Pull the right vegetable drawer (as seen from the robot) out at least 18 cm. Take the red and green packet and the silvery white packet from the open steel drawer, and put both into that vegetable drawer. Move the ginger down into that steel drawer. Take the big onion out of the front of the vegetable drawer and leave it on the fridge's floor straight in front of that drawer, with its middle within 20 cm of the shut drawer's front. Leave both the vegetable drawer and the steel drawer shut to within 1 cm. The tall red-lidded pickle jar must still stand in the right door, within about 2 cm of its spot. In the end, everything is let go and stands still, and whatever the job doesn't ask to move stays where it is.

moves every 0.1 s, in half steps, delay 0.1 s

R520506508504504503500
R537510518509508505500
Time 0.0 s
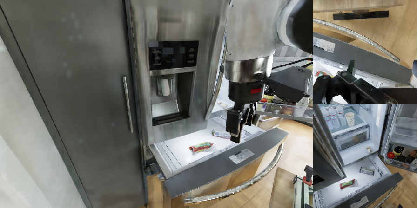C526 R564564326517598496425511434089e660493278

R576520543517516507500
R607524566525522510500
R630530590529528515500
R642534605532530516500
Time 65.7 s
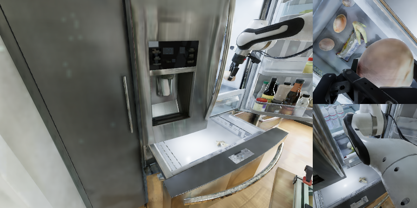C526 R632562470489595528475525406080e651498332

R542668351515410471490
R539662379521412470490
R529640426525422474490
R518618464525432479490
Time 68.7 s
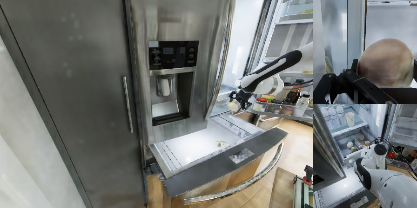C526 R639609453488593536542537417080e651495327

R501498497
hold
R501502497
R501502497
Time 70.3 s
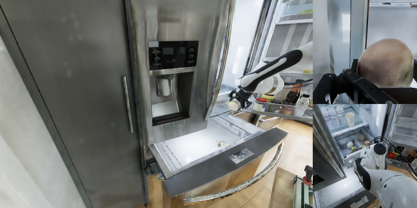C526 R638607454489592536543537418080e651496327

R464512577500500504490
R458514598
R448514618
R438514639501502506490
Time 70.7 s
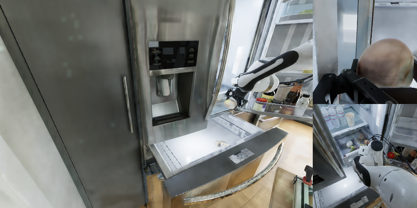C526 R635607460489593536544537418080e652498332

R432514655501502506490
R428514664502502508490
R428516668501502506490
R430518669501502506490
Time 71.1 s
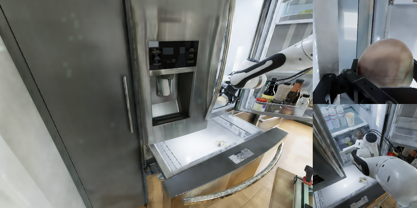C526 R627606476486592536543538418080e654505344

R432520668
R439522658
R443522649504504503490
R452524632504504503490
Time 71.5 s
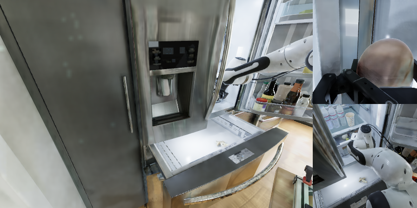C526 R618606494484592535543539419080e653517358

R461524617
R471526596
R478526579504506498490
R487526560503506496490
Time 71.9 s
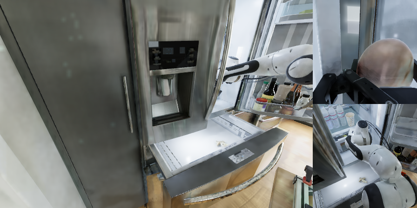C526 R612605506481592535543540419080e650528367

R493526546503506496490
R499526534502506495490
R500528527502506495490
R500528522500506496490
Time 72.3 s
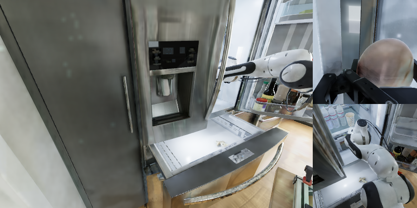C526 R611605510480591536542541419080e648533370

R501528520500506496490
R498526519500504496490
R498520514
R497516512
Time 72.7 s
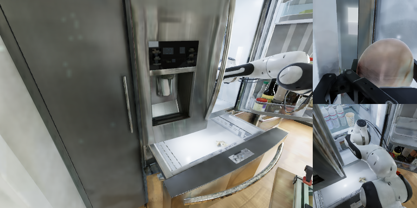C526 R611607511482592536542540419080e648535371

R497510508
R500504504
hold
hold
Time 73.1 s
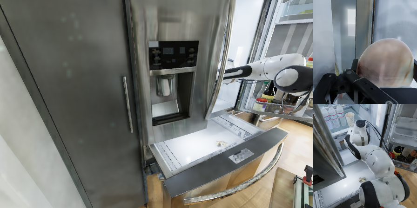C526 R611609513483592537542540418080e647538372

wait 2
R509502482
R518502464497502499490
R532514447486510494490
R543522433476518487490
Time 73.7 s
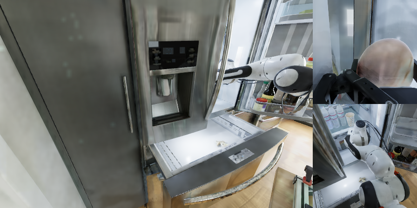C526 R612610512484592535540539417080e646537372

R549528427469524482490
R546530429465526479490
R536532441468524480490
R529530455473522480490
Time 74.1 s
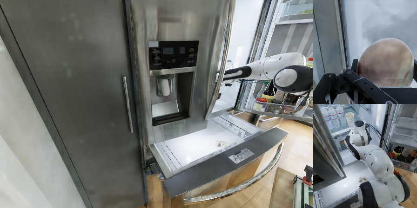C526 R619616503495597522533523408080e645537371

R522534472481516487490
R515540486487512491490
R511540495491506495490
R508536498
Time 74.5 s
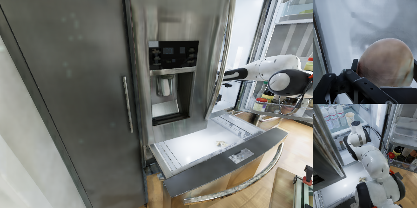C526 R621620499504599512526511404080e642540373

R504522500
R504510498
hold
hold
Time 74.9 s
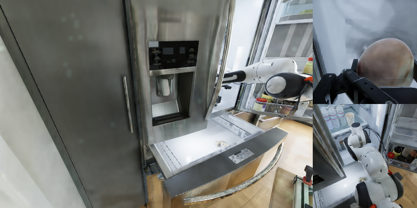C526 R622624499505599511525509404080e642543374

R503502496
R502502495
R501502497
hold
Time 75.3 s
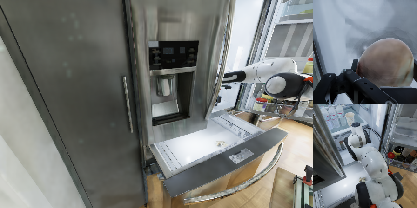C526 R622624499505599511525509404080e642543374

hold
hold
hold
R499498498500500500514
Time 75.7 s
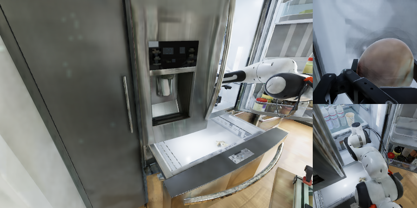C526 R622624499505599510525509404080e642543374

R499498498500500500509
R499498498500500500509
hold
R501480497501500502500
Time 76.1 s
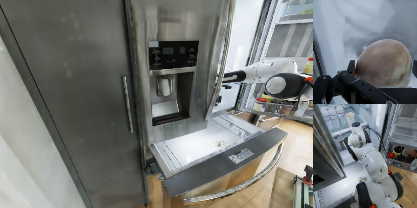C526 R622623499505599511525509404089e642543374

R502460499
R506430495503500501500
R509404487504500503500
R515406453501508502500
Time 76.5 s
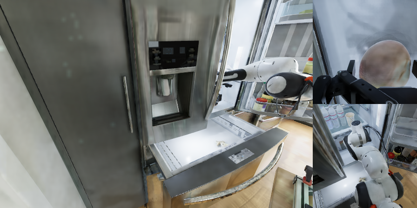C526 R623617500505599513525511404089e642540372

R524420420497514504500
R530454373493526503500
R534482339493532503500
R535506314495538503500
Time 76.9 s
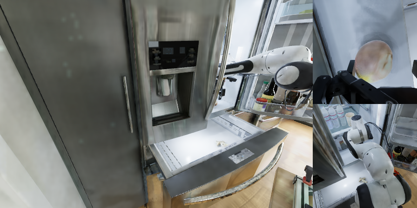C526 R627606492507599512516510402089e644527365

R536522294494540501500
R537544273491542500482
R541562263489542501482
R544566264491544500469
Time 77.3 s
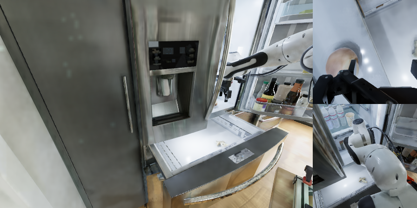C526 R632606470510599507496507400075e646510350

R550556276496544500480
R556538289500544500467
R558530299503544501474
R565526307501546502469
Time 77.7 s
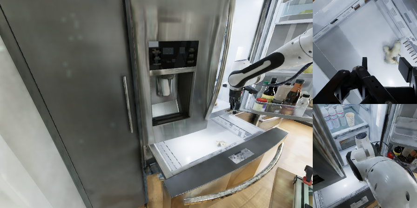C526 R639615441512599499475502403043e647499334

R569526311500546504479
R575528320500546504471
R580530326500546504482
R583534331498546505478
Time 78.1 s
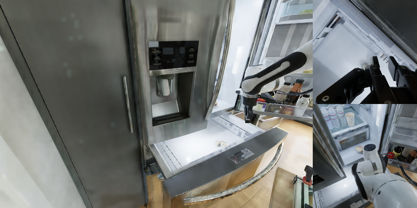C526 R648619420510599492457497410017e647494321

R582536334498546505487
R580540339498546505500
R579544342497546504500
R572554359498544501500e508494429
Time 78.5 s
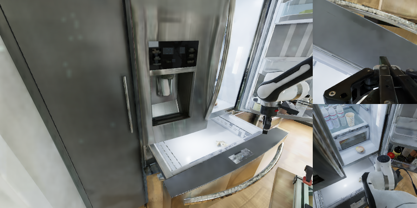C526 R661624396506599484439491422000e647491309

R564564374498540501500e512496452
R542580411502528499500
R521592443504518498500
R504588471505510497500
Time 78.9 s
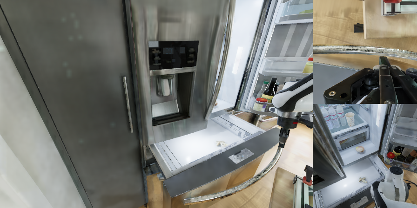C526 R671633380501598480426487435000e649491305

R498584487504506498500
R500560496
R501538497
R502522499
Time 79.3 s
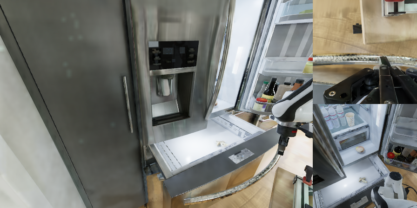C526 R671643377500598480424487436000e651491312

R503510501
R504508503505502496500
R504506503505502496500
R502508499
